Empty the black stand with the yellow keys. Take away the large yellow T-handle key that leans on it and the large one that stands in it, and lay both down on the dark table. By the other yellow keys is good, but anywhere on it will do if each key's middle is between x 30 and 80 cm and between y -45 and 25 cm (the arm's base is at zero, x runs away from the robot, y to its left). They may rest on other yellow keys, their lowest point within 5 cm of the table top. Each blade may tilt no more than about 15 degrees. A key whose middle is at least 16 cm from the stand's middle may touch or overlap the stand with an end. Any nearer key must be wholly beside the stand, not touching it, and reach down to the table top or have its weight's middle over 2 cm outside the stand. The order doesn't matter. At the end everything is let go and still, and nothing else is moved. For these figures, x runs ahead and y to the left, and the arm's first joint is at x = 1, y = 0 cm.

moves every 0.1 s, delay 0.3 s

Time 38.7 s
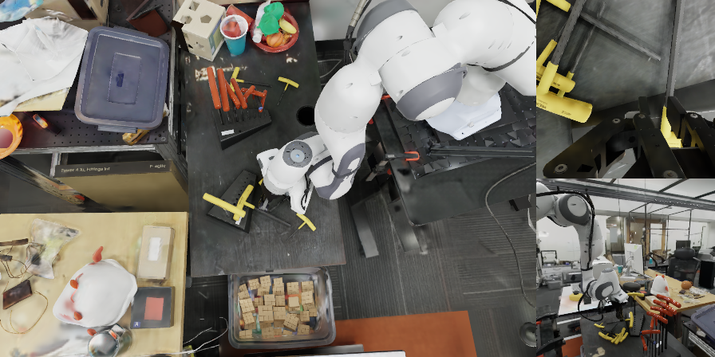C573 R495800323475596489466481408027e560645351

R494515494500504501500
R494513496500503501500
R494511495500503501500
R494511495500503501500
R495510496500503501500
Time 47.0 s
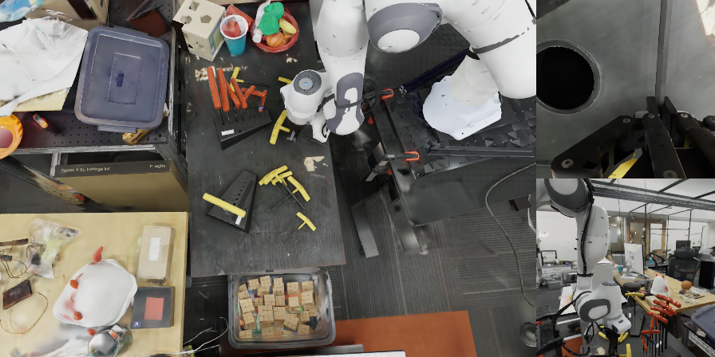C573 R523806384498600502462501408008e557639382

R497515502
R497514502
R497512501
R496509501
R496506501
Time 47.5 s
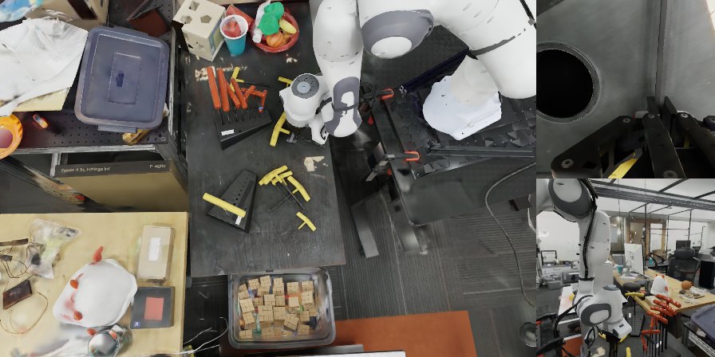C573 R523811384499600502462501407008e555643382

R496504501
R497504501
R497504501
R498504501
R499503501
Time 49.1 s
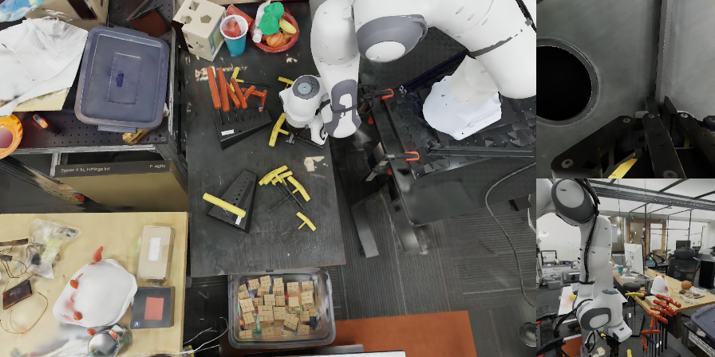C573 R522814385497600501462500407009e554646382

R501479498500497501511
R499459496499494502500
R492442486499488505500
R488430476498482507500
R484433466498478509500
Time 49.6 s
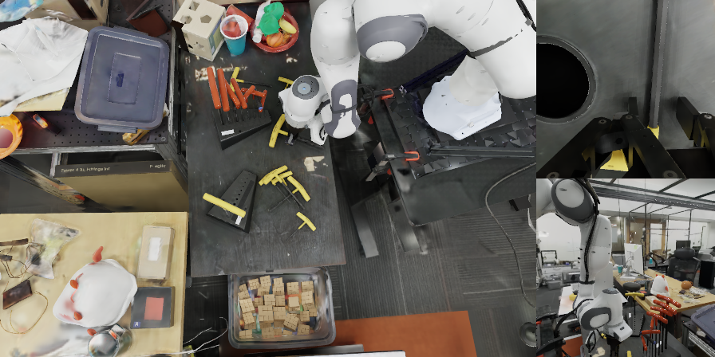C573 R521813384496600501464500407040e554644382

R482439460498476510500
R481447457498475510500
R479453456498474511500
R478456455498474511500
R477457456498474511500
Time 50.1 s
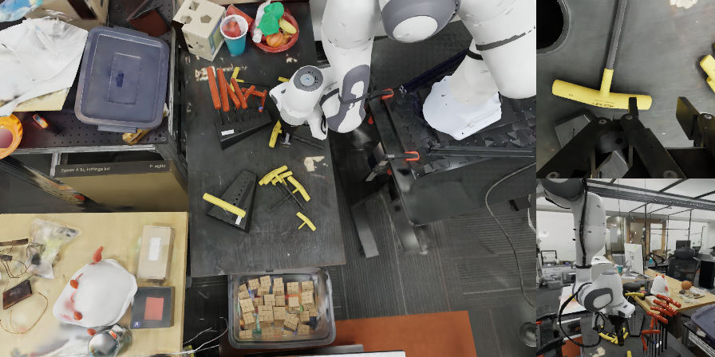C573 R512793374485599496487494401040e561630382

R476457456498474511500
R473457457497474512500
R470457459497474512500
R468458460497474512500
R468459460497474512500
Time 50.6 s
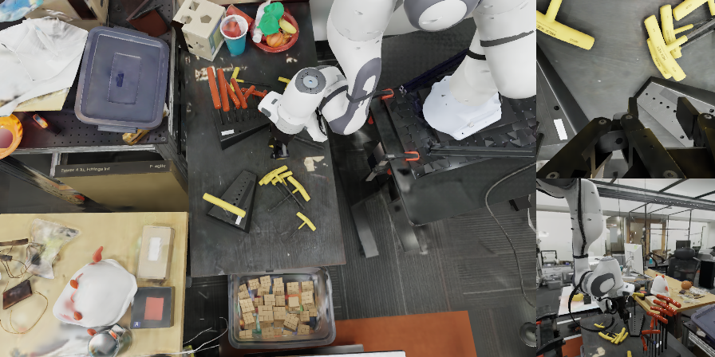C573 R502777356475596486521491403040e567623382

R468461460498475511500
R469462460499475511500
R468463459499475511500
R468465457498474511500
R467468455497474511500
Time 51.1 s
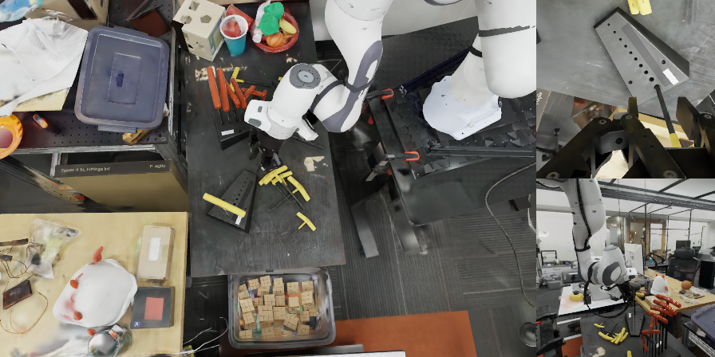C573 R490761340467590471552493415040e569620390

R475482467497482507500
R484495479497489504500
R493505488498495501500
R499508491498497500500
R501507492
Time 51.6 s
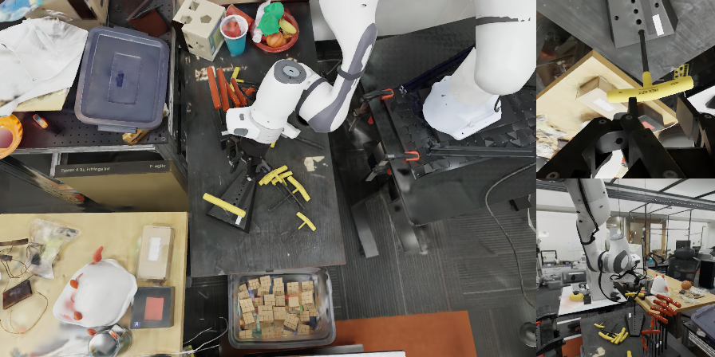C573 R479746327465585461575501434040e570622401

R501506493
R500505495
R500503497
R500502499
hold
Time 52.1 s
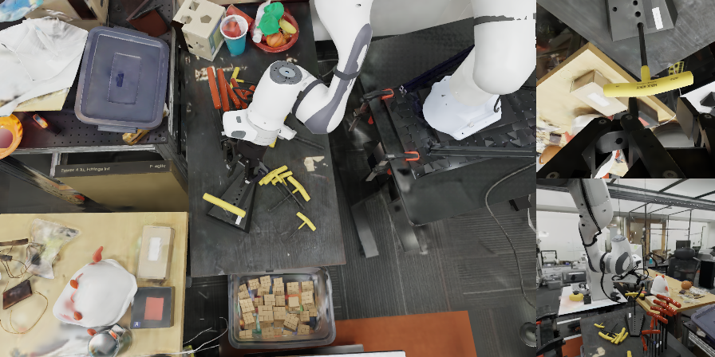C573 R478747325465584458577500436040e569625403

hold
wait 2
R500514500499500501500
R499529499497500503500
R498532498496500503500
R497540494494500504500
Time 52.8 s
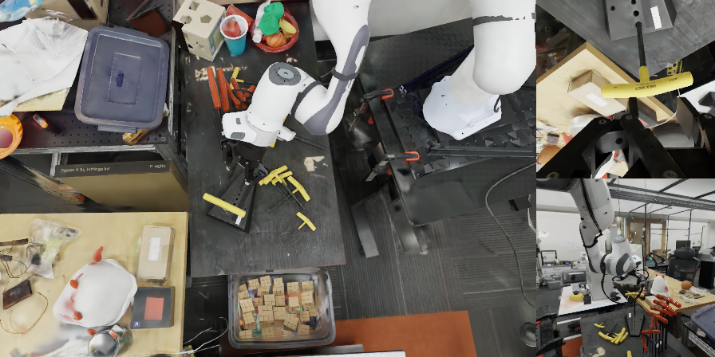C573 R478748324466584458578500437040e567627403

R495543492493500505500
R494539493494500505500
R493542492495500505500
R491544492495500506500
R490540494495499506500
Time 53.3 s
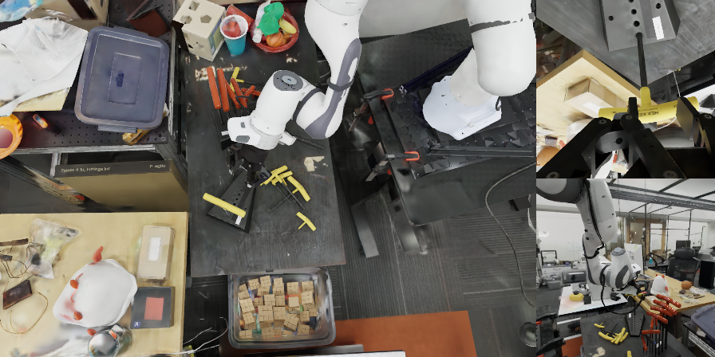C573 R479760325463581454578499437040e562634400

R487542491495499507500
R484544489495500507500
R483541489496500507500
R480540484497500506500
R477535482498501505500e489549491
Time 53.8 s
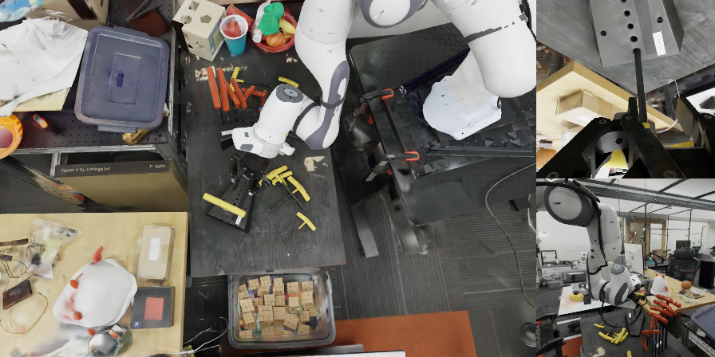C573 R479775322461576448578498438040e555648396

R476530483498501505500e492544492
R480523485499501504500
R483520488499501503500
R484517490
R486515490
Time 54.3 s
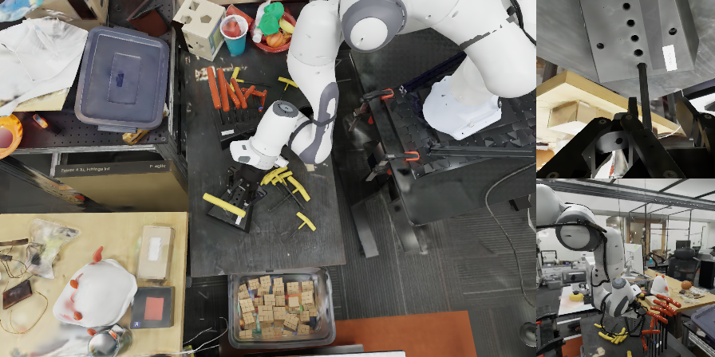C573 R474788317458572445579498438040e550663394

R488513491
R490512491
R491511492
R491511492
R491511492
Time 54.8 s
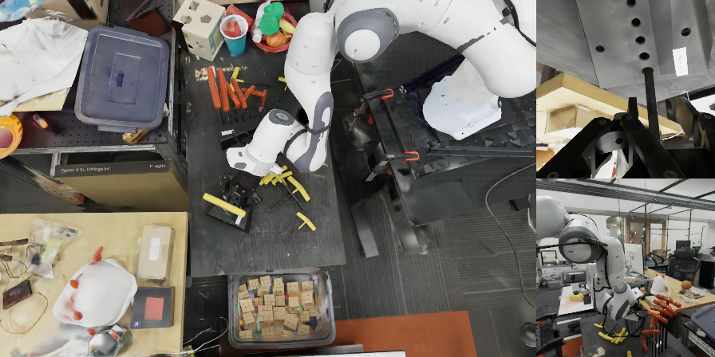C573 R471793314457571444578498438040e550671393

R493509494
R495507495e500509497
R496506497e500506498
R498504498
R499503500
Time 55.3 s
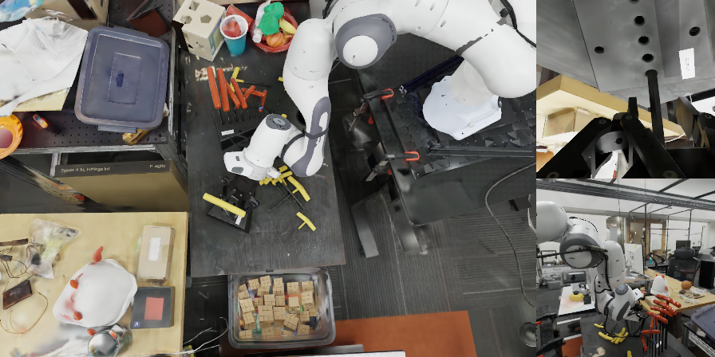C573 R469795312457571444578498437040e549675392

R499503502
R499503501
hold
hold
hold
